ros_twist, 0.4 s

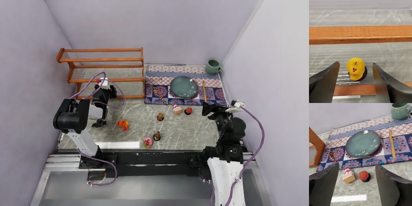R 230 -299 255, 100 0 -5, -1 -95 -31, 68. L 456 288 101, 99 -4 -12, -4 -100 0, 62. Camera -122 8 859, 52 -2 -86, -2 -100 2

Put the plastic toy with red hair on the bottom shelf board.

right_twist: {linear: {x: 0.036, y: 0.011, z: -0.118}, angular: {x: -0.25, y: 0.05, z: 0.56}}
right_gripper: {position: 0.067}
left_twist: {linear: {x: -0.096, y: 0.049, z: 0.068}, angular: {x: -0.01, y: 0.00, z: 0.14}}
left_gripper: {position: 0.063}
